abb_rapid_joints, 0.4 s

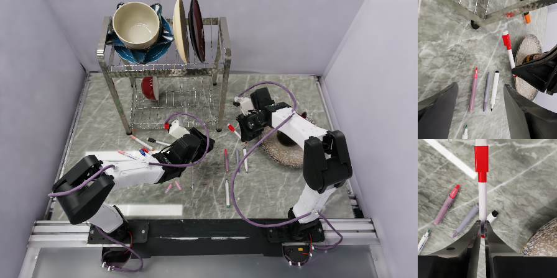R joints 17 102 71 -36 -18 -12, 346 -144 77, 27 42 -87, 59 -78 -19, 8. L joints -51 88 41 14 -23 -70, 295 7 111, 80 -35 -49, 15 -67 73, 61. Camera -172 20 956, 50 -3 -87, -1 -100 2
T_ROB_R: MoveAbsJ [17.2,101.6,70.8,-36.3,-18.2,-11.9], vmax, fine, tool0;
T_ROB_R: g_MoveTo 7.6;
T_ROB_L: MoveAbsJ [-50.8,87.6,41.3,13.9,-23.4,-70.0], vmax, fine, tool0;
T_ROB_L: g_MoveTo 60.8;

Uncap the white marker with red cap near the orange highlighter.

T_ROB_R: MoveAbsJ [23.2,90.0,62.5,-35.0,-15.7,0.1], vmax, fine, tool0;
T_ROB_R: g_MoveTo 0.0;
T_ROB_L: MoveAbsJ [-50.8,95.5,43.1,26.5,-21.2,-83.7], vmax, fine, tool0;
T_ROB_L: g_MoveTo 60.1;
